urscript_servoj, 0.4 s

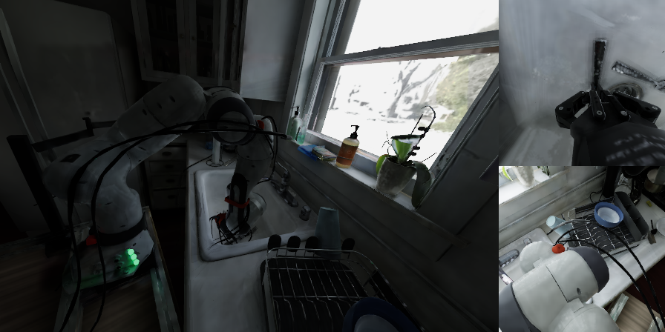R joints -27 49 10 -123 -127 176 106, 447 -36 -172, 21 0 -98, 0 100 0, 11. Camera 46 -508 528, 58 69 -43, 80 -59 12
servoj([-0.4665, 0.8545, 0.1777, -2.1385, -2.2145, 3.0683, 1.8447])
rq_move(224)

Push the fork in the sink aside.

servoj([-0.4675, 0.8495, 0.1831, -2.1445, -2.2128, 3.0632, 1.8528])
rq_move(255)
